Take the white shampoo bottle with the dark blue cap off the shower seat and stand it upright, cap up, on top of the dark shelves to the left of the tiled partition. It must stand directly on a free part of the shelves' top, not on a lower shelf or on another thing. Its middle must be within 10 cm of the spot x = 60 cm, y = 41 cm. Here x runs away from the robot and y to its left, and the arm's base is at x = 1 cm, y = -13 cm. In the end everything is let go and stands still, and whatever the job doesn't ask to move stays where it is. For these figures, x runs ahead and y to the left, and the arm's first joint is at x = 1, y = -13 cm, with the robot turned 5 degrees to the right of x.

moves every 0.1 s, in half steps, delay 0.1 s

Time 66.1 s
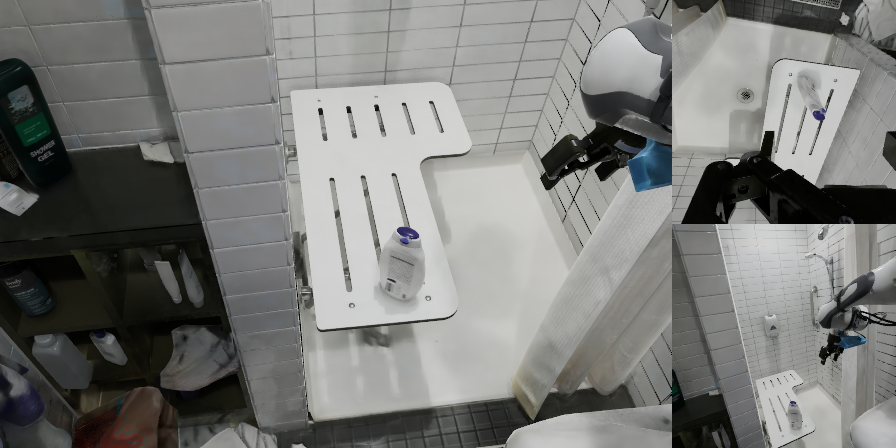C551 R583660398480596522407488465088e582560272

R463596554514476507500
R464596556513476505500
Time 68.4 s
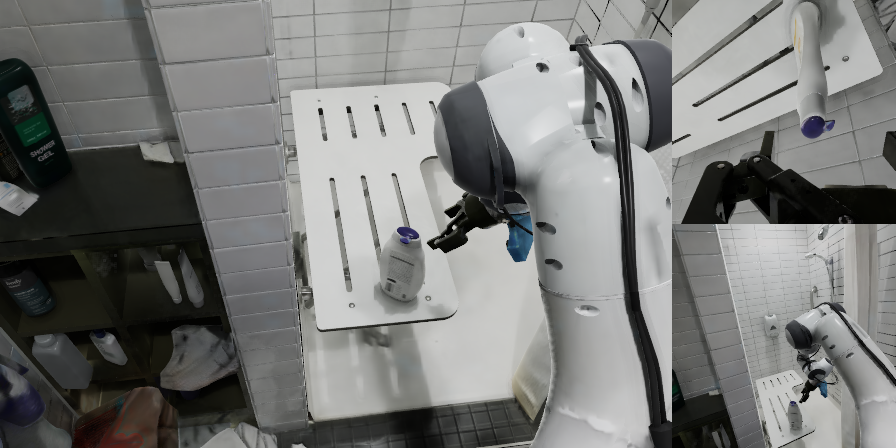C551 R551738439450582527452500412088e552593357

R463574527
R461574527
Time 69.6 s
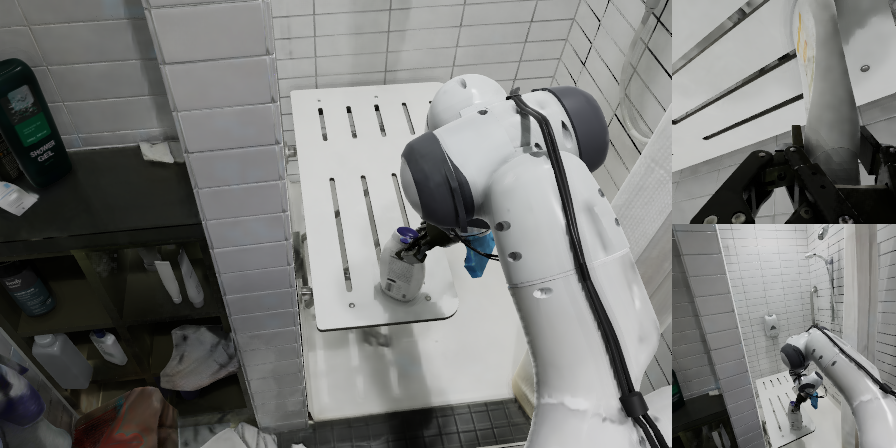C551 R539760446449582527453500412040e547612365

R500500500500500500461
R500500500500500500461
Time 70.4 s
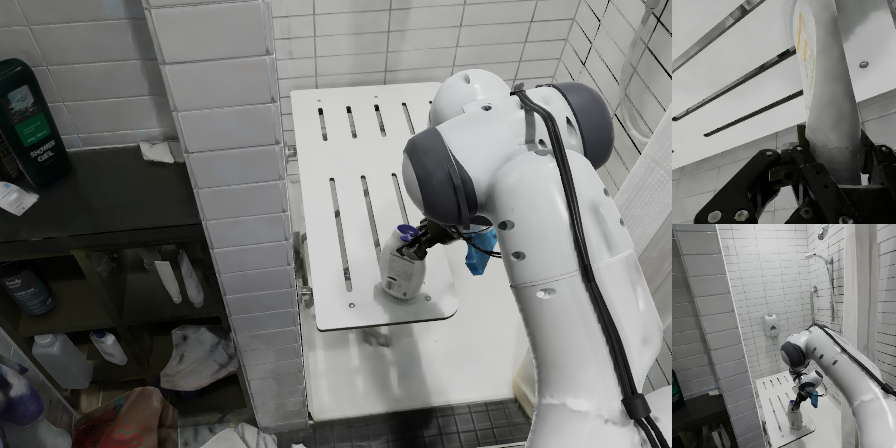C551 R539753446450582527453500412039e547606363

R485390460
R475398446
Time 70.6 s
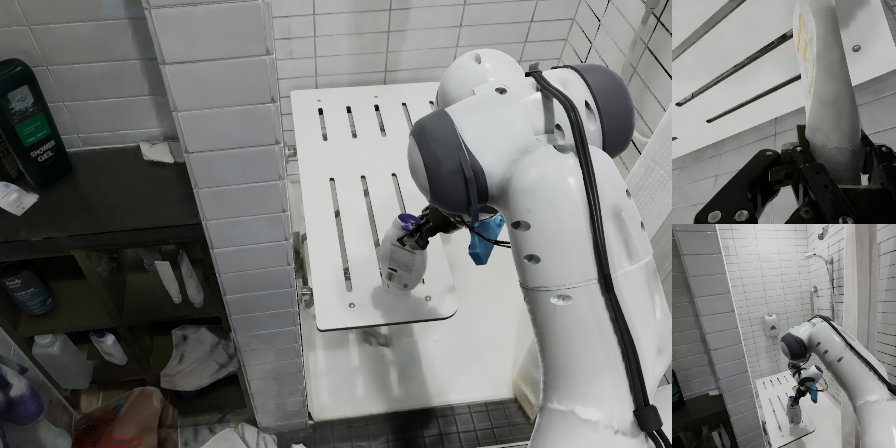C551 R537742443449582528453500412039e548597358

R466408432
R463410430
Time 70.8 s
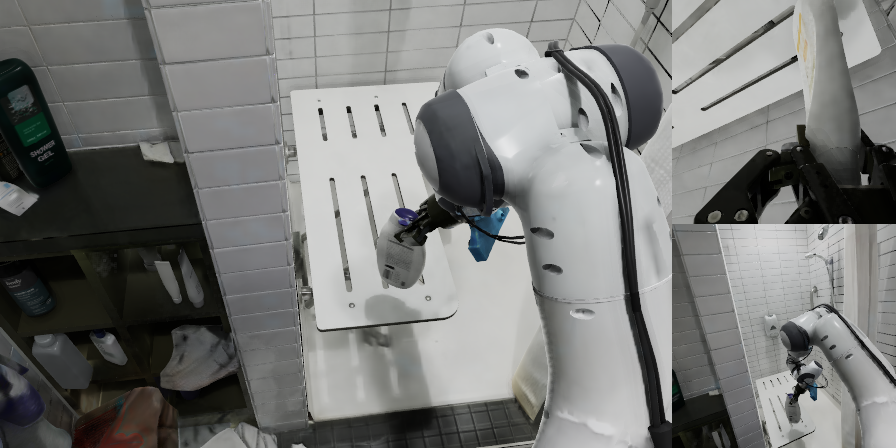C551 R534732436450582527453500412039e548587351

R463410429
R465412428
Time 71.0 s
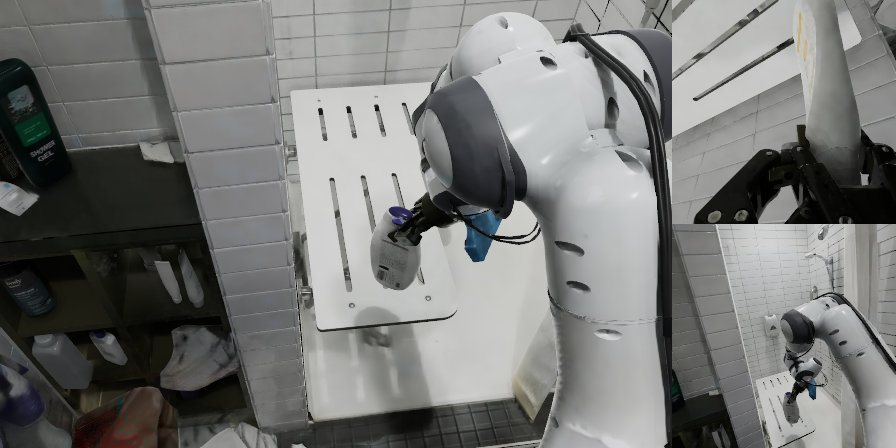C551 R530724429450582527453500412039e549579343

R463412429
R463412429
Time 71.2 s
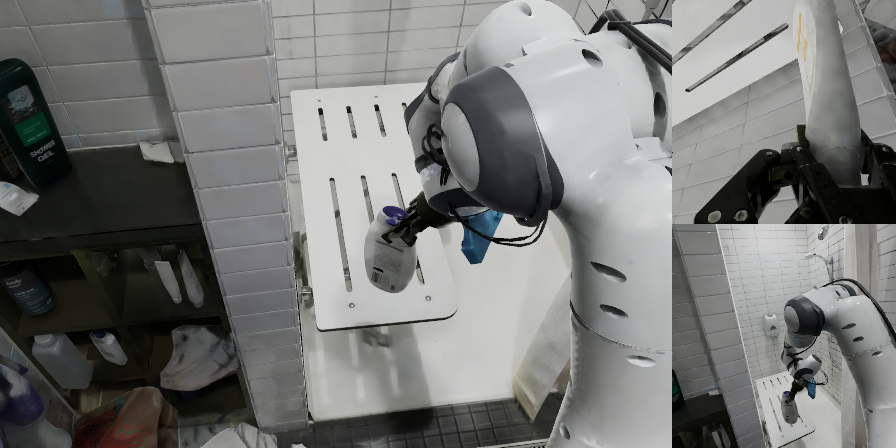C551 R526715422450582527453500412039e552571334

R463412429
R463412429
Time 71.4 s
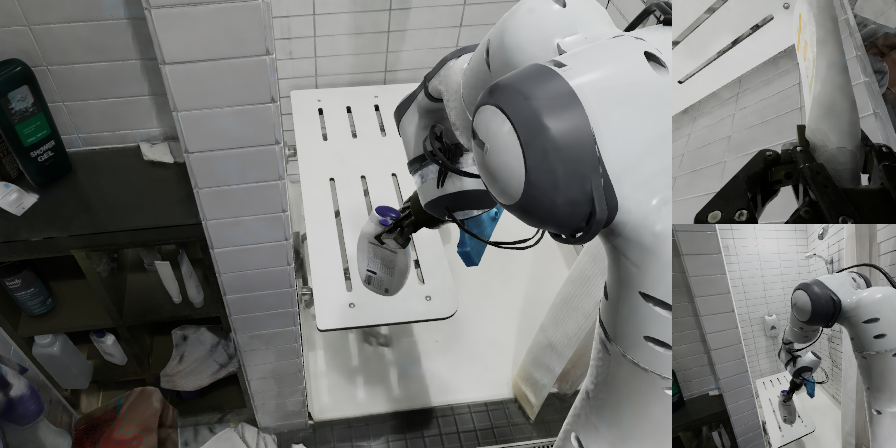C551 R522706414450582527453500412039e556565324

R463412429
R463414429
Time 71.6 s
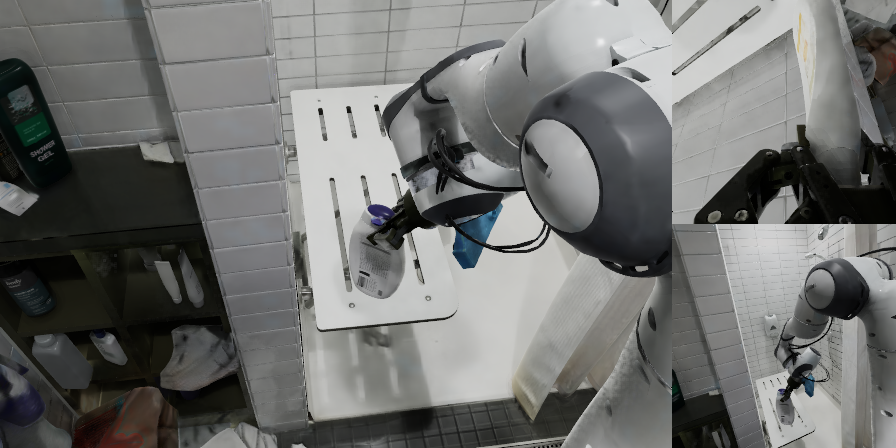C551 R517695405450582527453500412039e563560312

R461412429
R457414430
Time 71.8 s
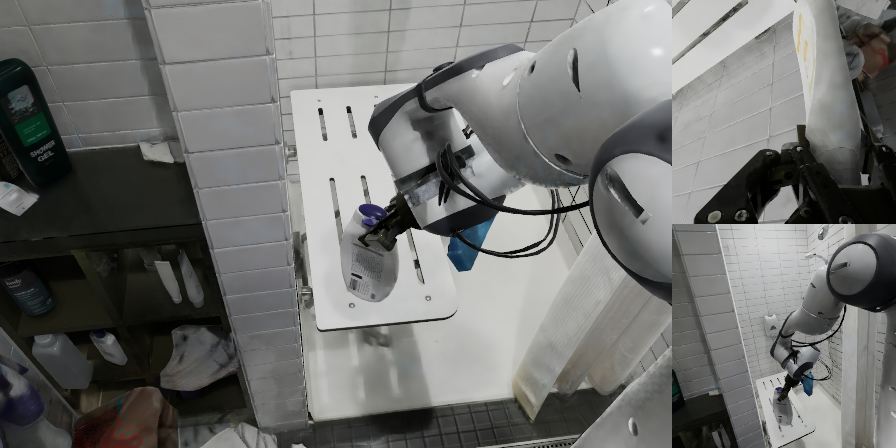C551 R514688400449582527453500412039e568558304

R450416434500504500490
R443418439500506500490
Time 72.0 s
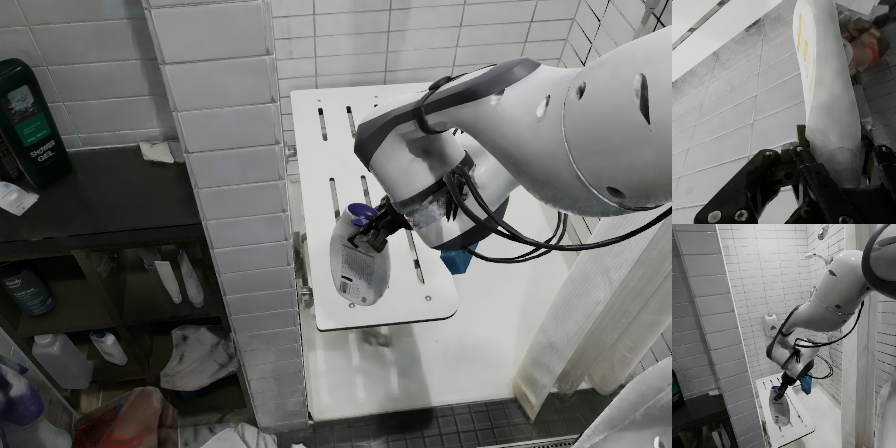C551 R508680393449582528452500412039e574557294

R434424445500510500490
R429426451500512500490
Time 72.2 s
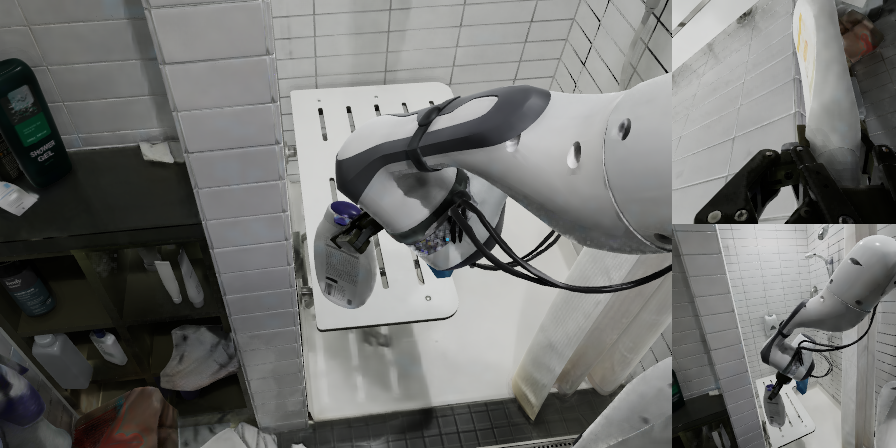C551 R501672387450582529450500414039e578557286

R421432461500512498490
R416434464500514498490
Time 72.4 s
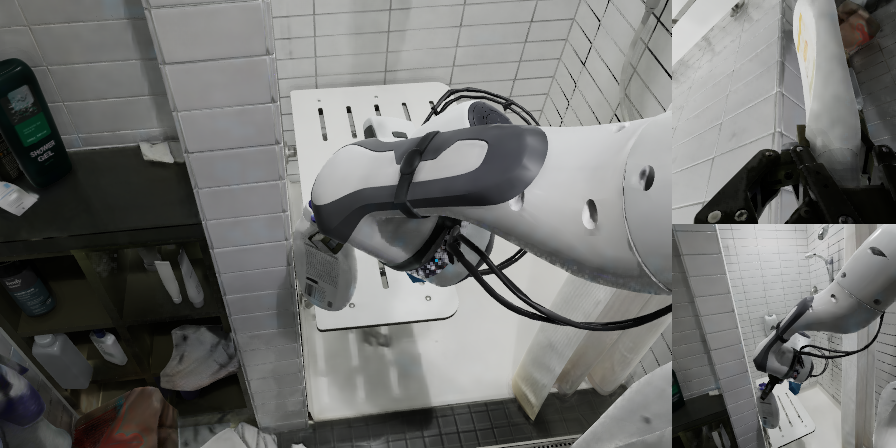C551 R493664382452582531446500416039e578558279

R408442474500516500490
R403444479500518500490
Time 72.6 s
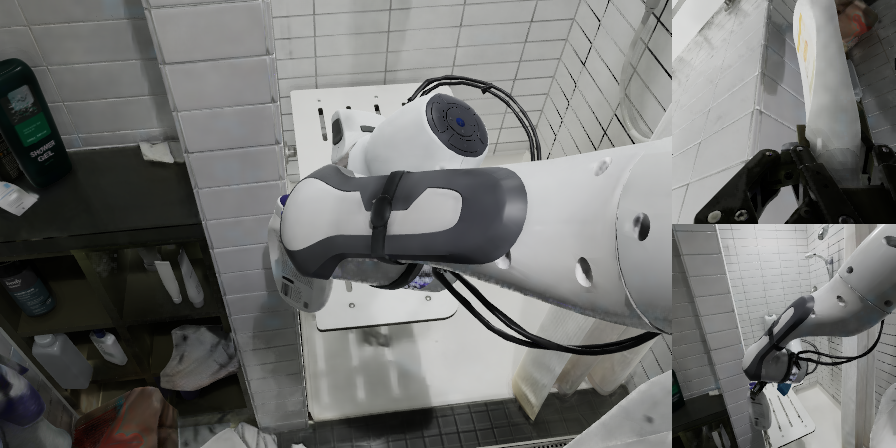C551 R483658378454582534441500419039e575559274

R398448485500520500490
R397452491500520498490
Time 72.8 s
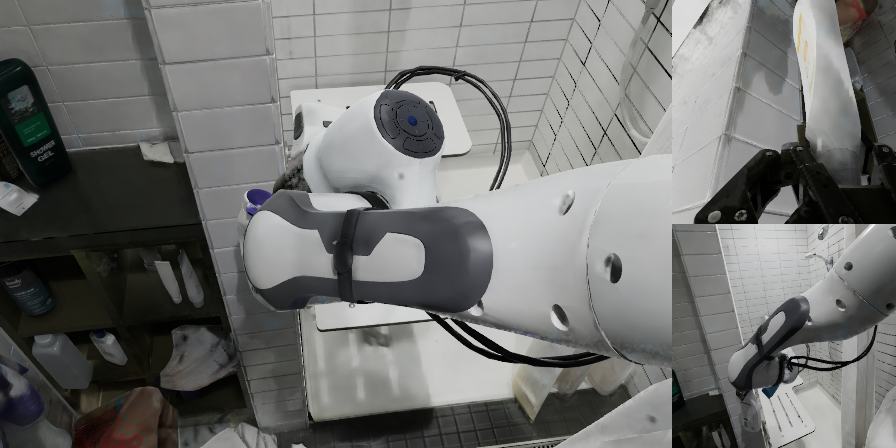C551 R473653376456582537436500423039e570559272

R396454493500520500490
R396456493500522500490
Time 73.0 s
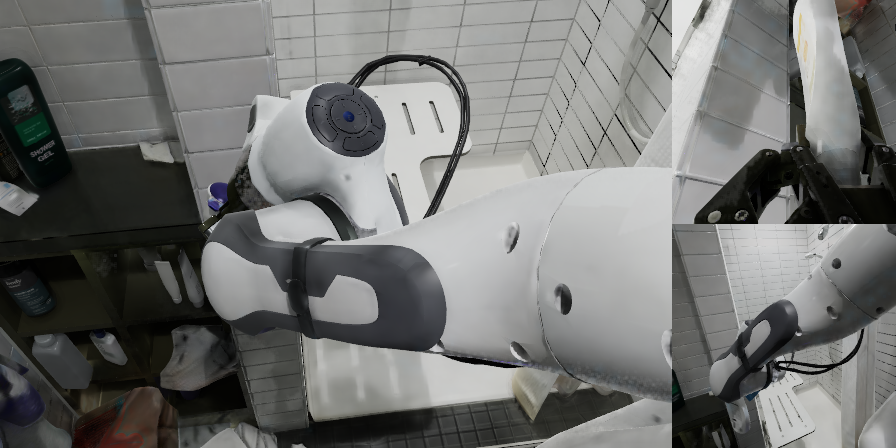C551 R462649375459582539431500428039e564560270

R393458500500526500490
R390462505500528498490
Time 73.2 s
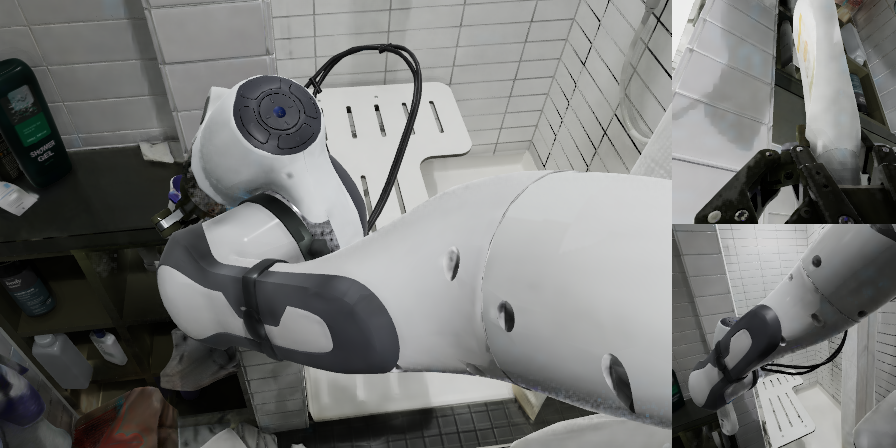C551 R451645373462582543425499434039e557561271

R389466517500532498490
R388470524502536500490
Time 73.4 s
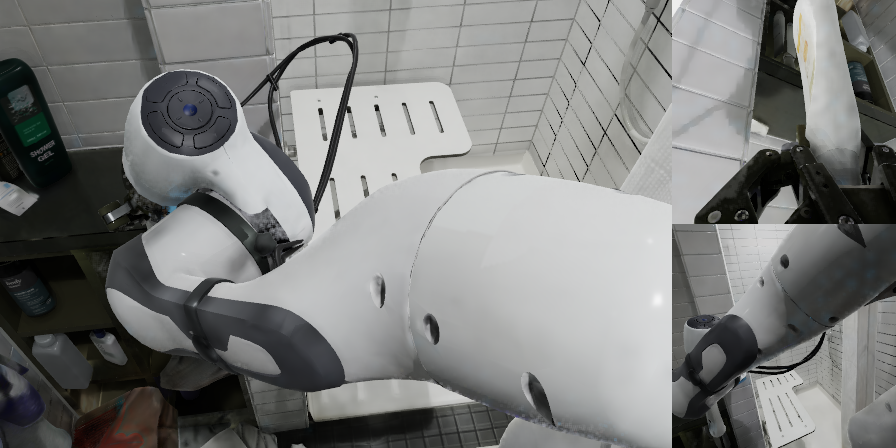C551 R437641375469582548416499446039e546563273

R398480530502534500490
R409488531502534500490
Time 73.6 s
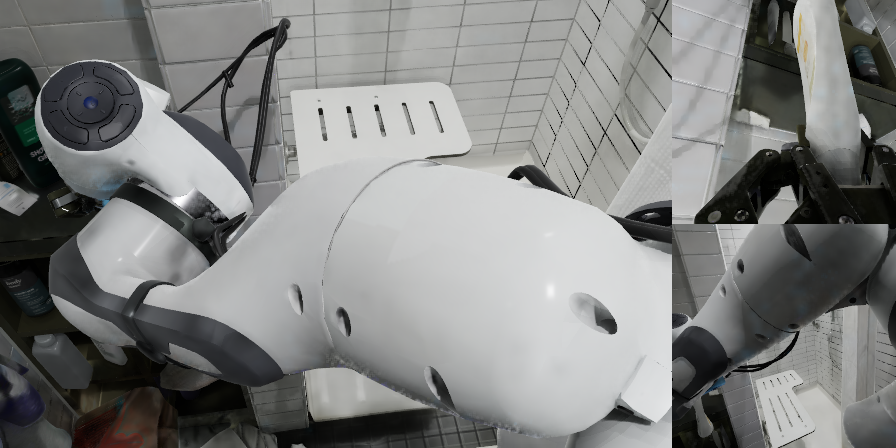C551 R429640377473582551411499454039e539565274

R437492529501526498490
R455492517500518498490
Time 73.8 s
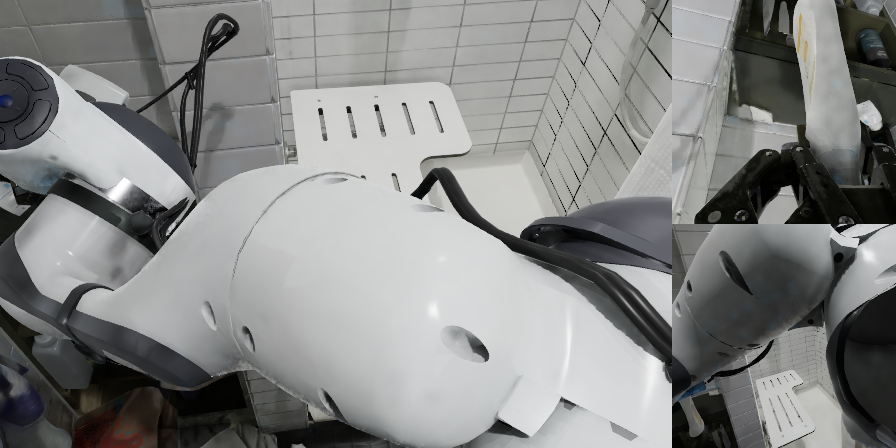C551 R422640380480582554407501464039e530570275

R481490506498508500490
R496490507
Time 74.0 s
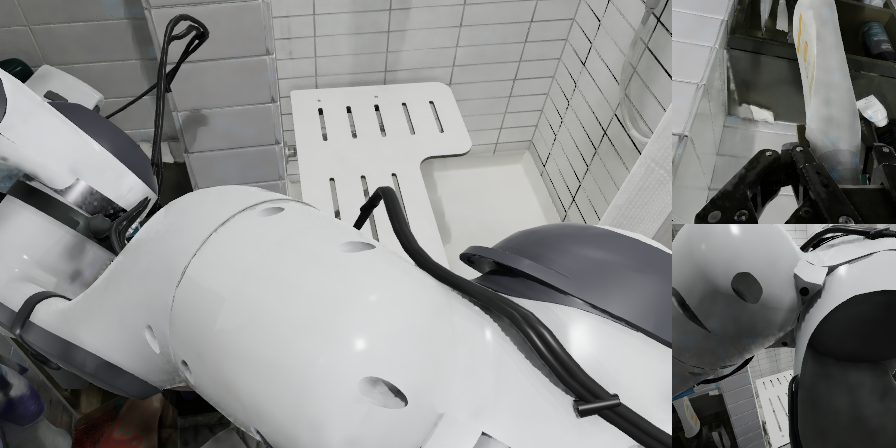C551 R419639380482582554406501467039e527572275

R501494504
R498494500
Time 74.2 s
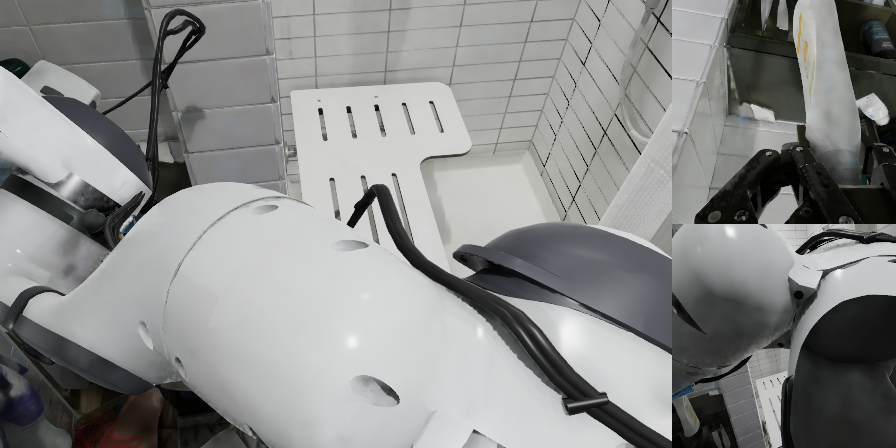C551 R419640381482582554406501467039e526572275

R499492502
R500494502
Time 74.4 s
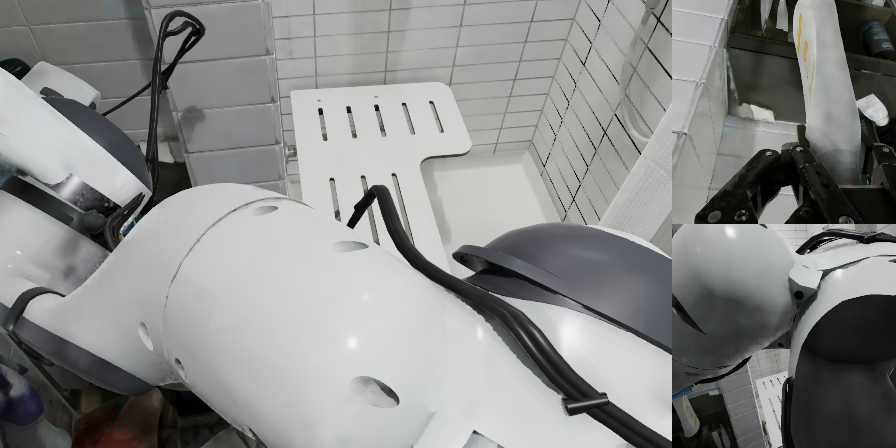C551 R419639381482582554406501467039e526572275

R500496502
hold
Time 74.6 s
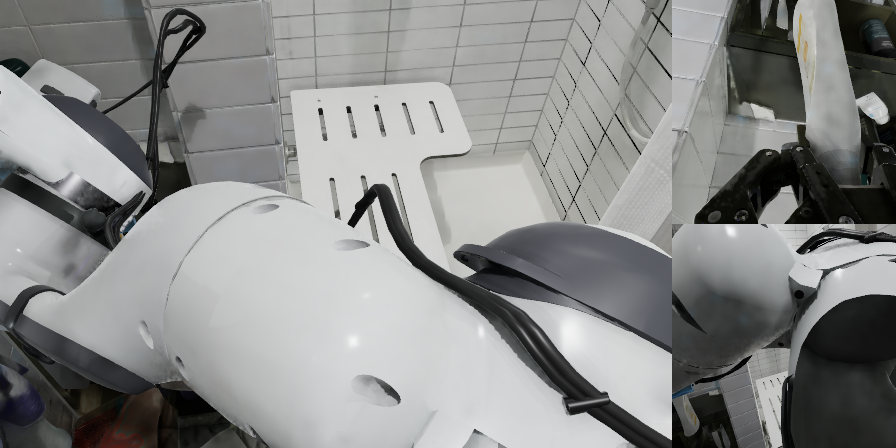C551 R419639381482582554406500467039e526572275

hold
R498498517500504500490
R494500534500508500490
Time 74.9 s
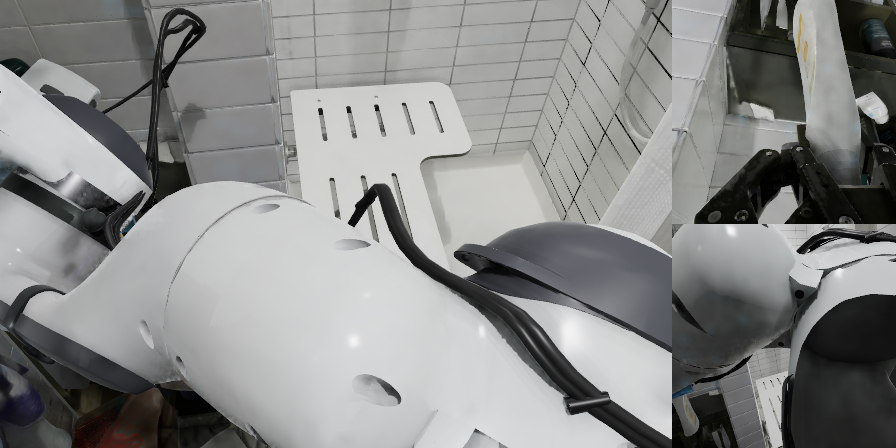C551 R419639381482582554405500467039e525573276

R487502569500514500490
R481506585502518500490
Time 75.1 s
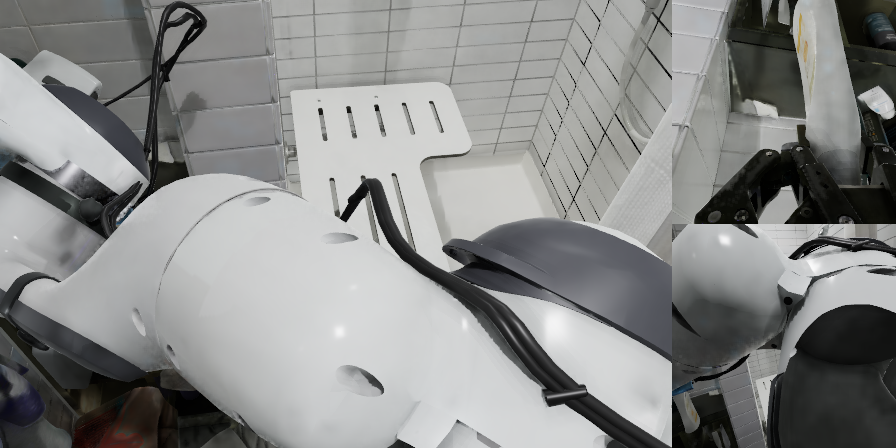C551 R419639388484582555404500472039e521575278

R476506600500520500490
R474506602500522500490
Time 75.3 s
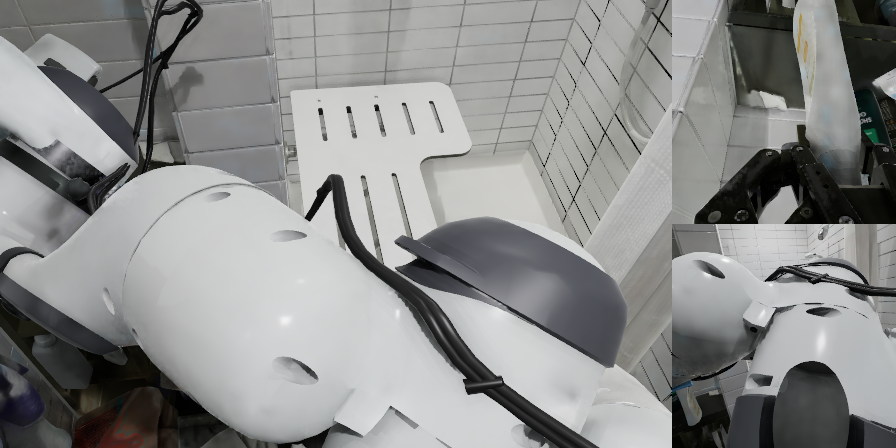C551 R417639398488582557402500479039e515580283

R474504602498522499490
R476506600500522498490
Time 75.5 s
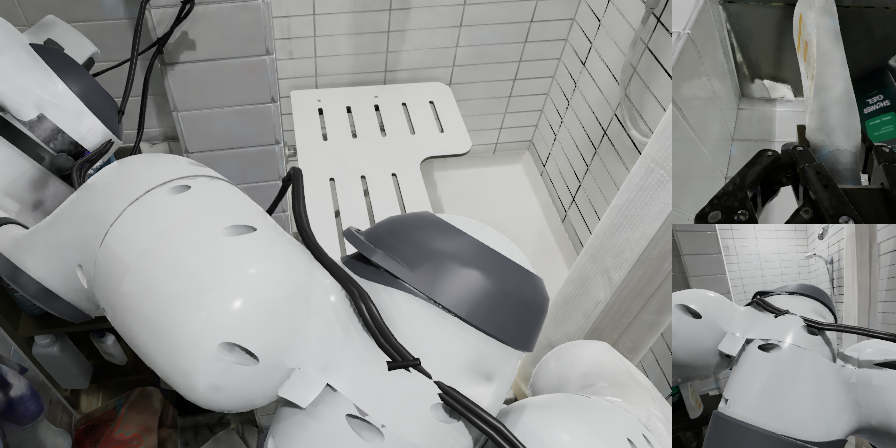C551 R415640410493582557401500487039e508587291

R479524570498516499490
R486540546500510500490
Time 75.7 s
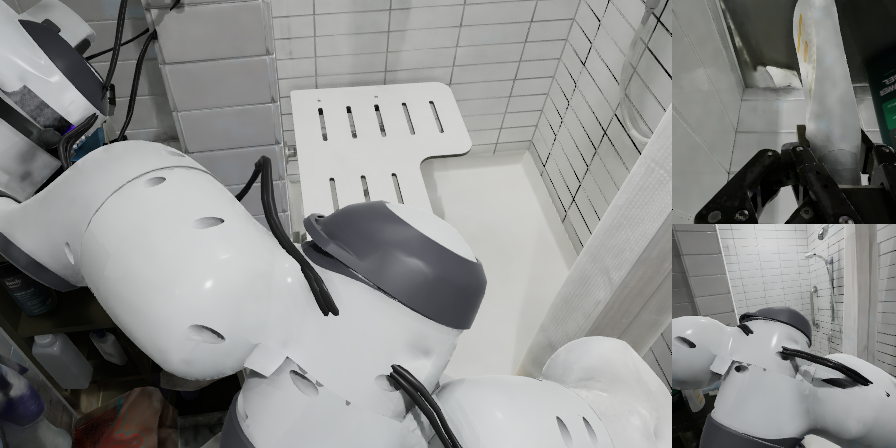C551 R413641418497582557400500494039e504593298

R493540514
R497530503
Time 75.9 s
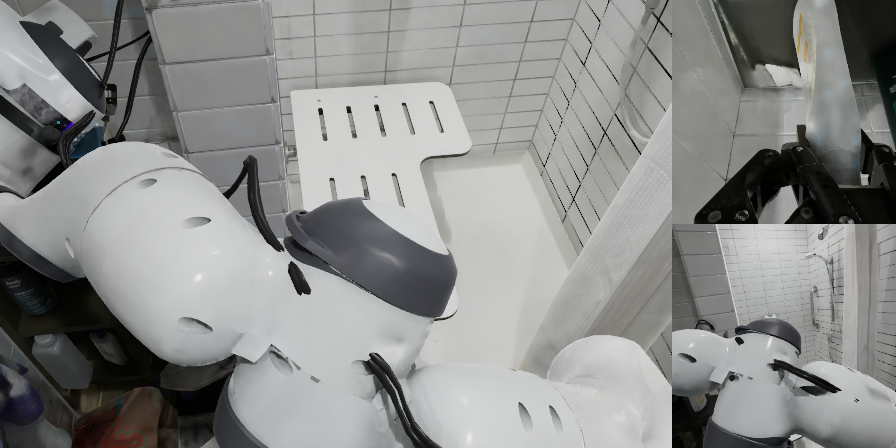C551 R412646420498582558400500495039e502597300

R500522500
R503520503
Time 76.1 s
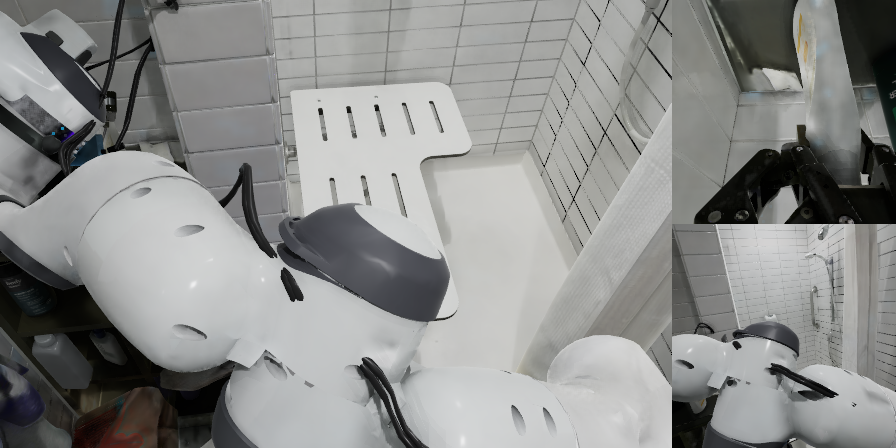C551 R412648420498582557400500496039e501597300

R501512504
R500508502
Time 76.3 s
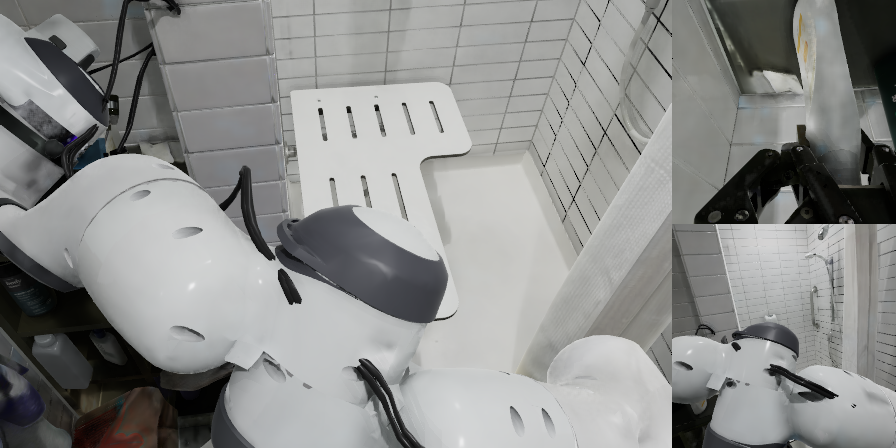C551 R412649420498582558400500495039e501598300

R502504501
R502504501
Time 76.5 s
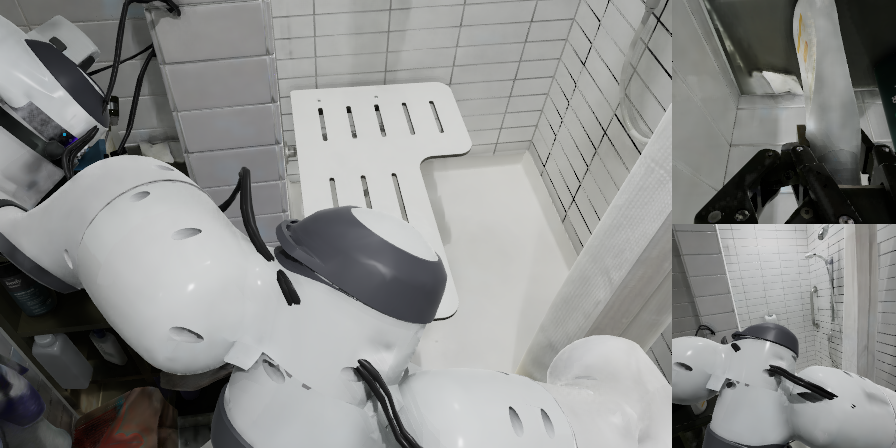C551 R412649420497582557400500496039e501598300

R502504501
R502504501
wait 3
R502500500500500498540
R502500500500500498540
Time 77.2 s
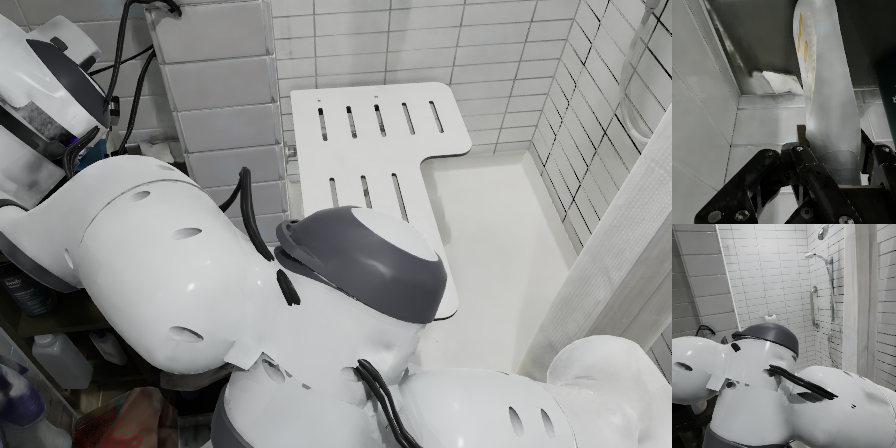C551 R412649420497582557400500496039e501598300

R500500500500500498540
R500502500498500500540
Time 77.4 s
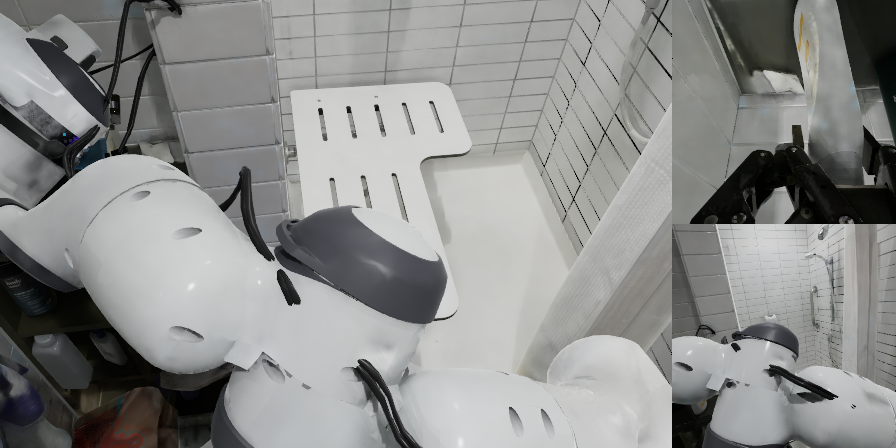C551 R412648420498582558400500496055e501598300

R500490490498500500533
R502476481498500500524
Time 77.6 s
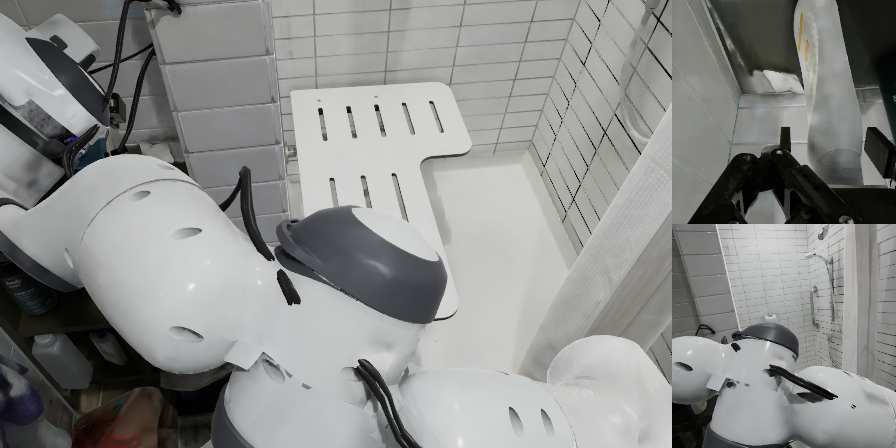C551 R412647420497582558400499496077e501597300

R502454463500500498514
R506444454500500498506
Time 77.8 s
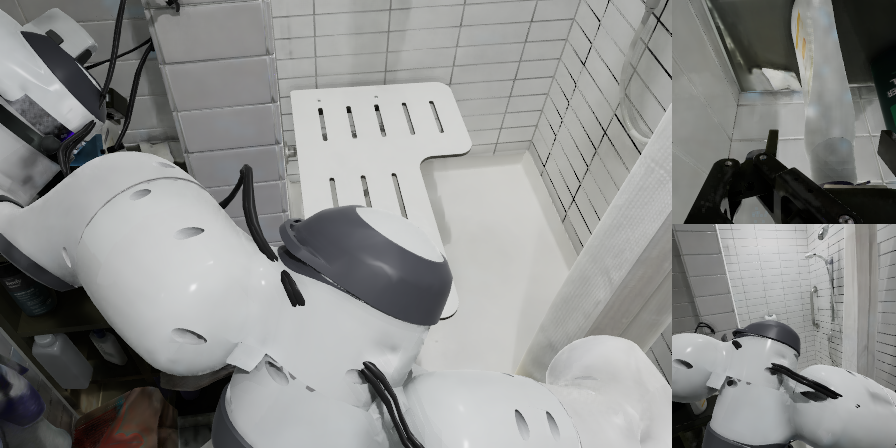C551 R412641416497582558400500495088e503595297

R504438448
R507438449
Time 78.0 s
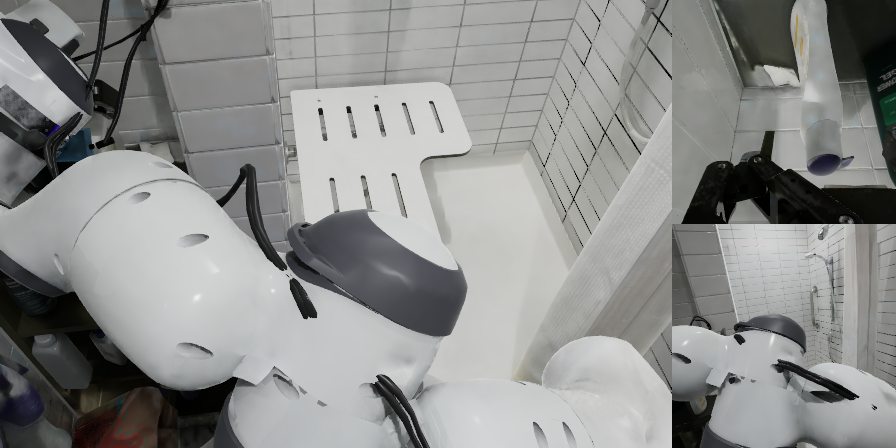C551 R412636412497582558400499495087e504592295

R506440454
R506442455
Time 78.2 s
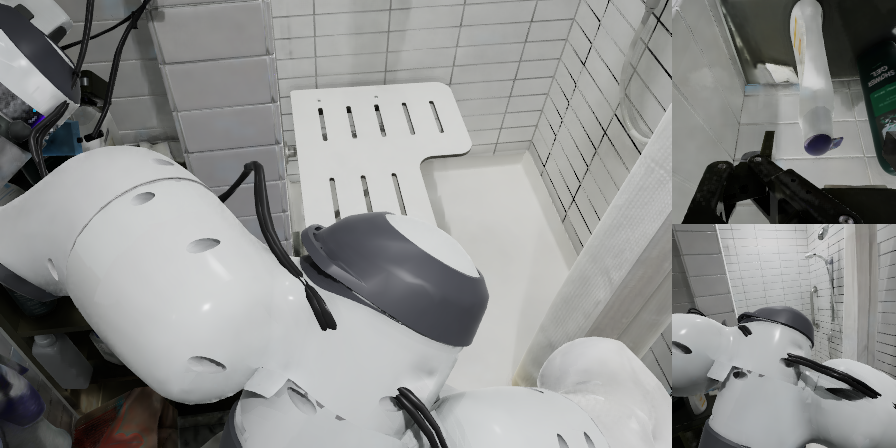C551 R412629407497582558400499495087e506590292

R504456466
R504470474
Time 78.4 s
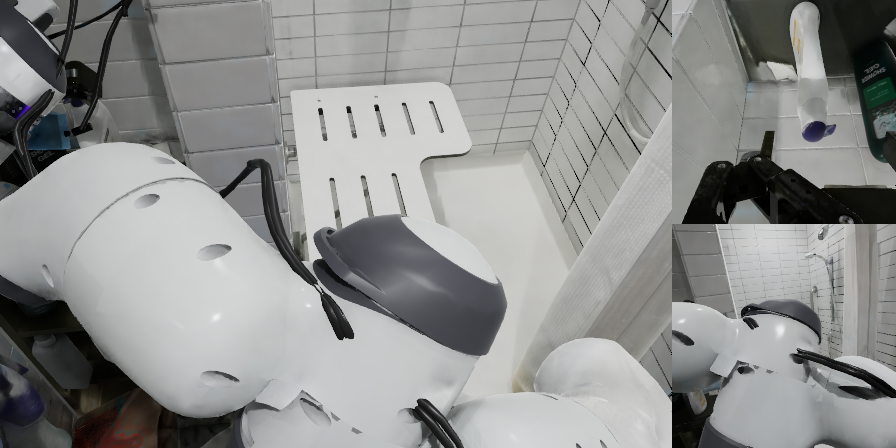C551 R412623403497582558400499495087e507588290

R502492489
R501500496
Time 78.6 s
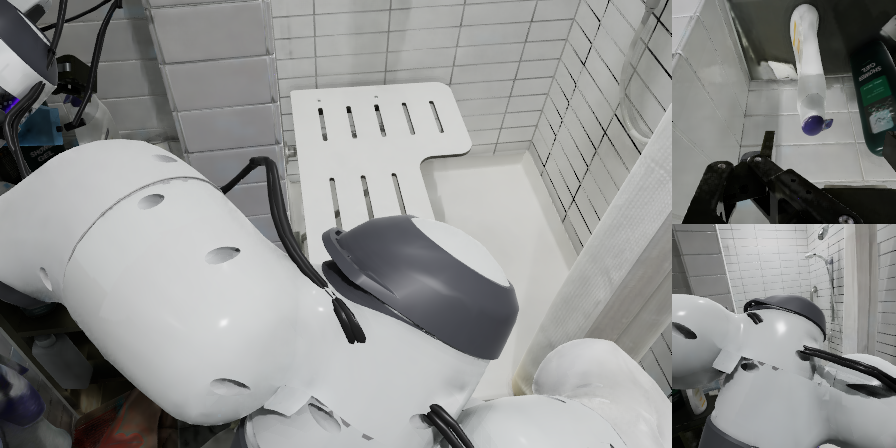C551 R413622402497582558400500495087e508587290

hold
hold
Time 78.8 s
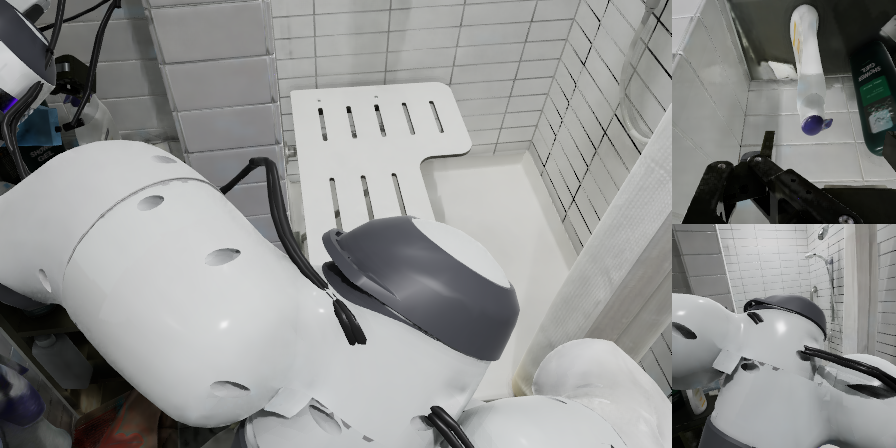C551 R413622402497582558400500495087e508587289

hold
hold
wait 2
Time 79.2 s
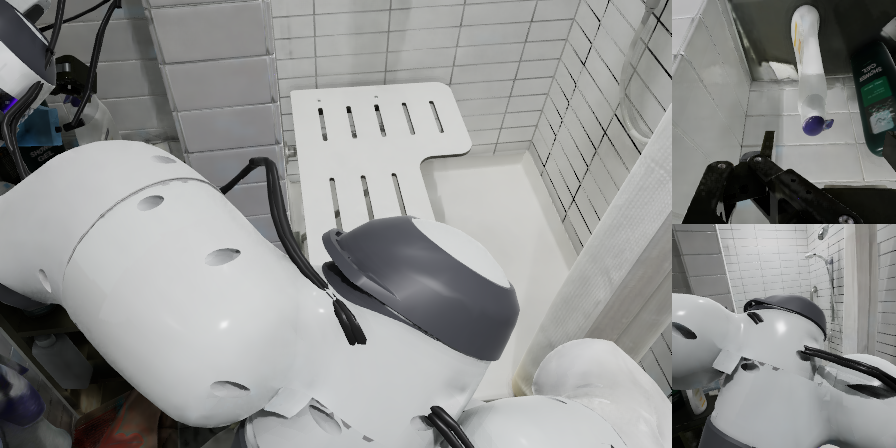C551 R413622402497582558400500495087e508587289

hold
hold
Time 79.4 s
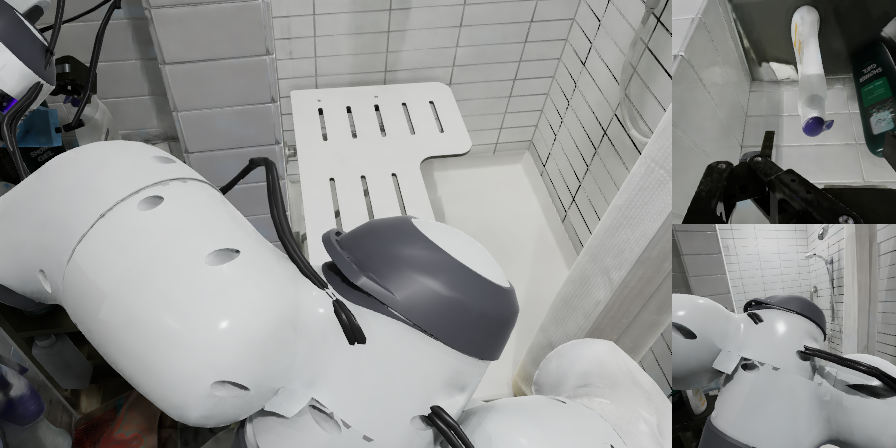C551 R413622402497582557400500496087e508587290

hold
hold
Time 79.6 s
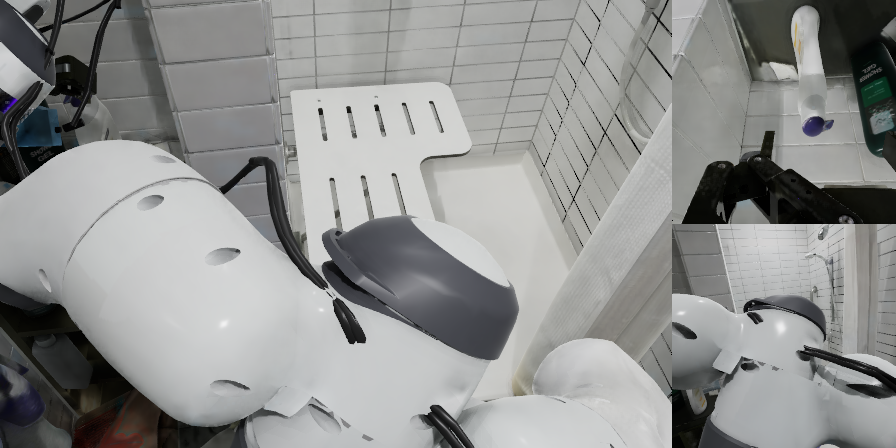C551 R413622402497582557400500496087e508587290

hold
hold
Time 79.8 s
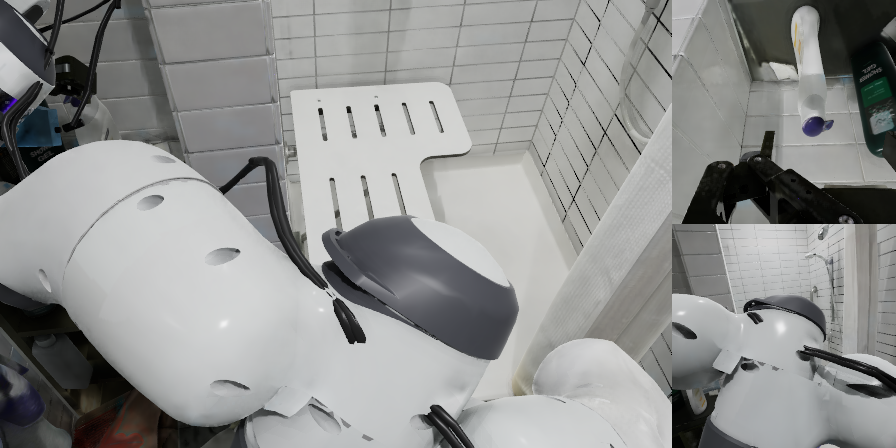C551 R413622402498582557400500496087e508587290

hold
hold
